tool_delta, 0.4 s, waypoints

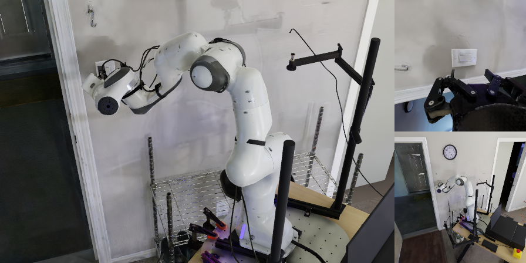R -377 1039 1678, -23 28 93, 8 96 -27, 87. Camera 1397, 0 61 79, 100 0 0

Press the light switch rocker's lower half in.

done
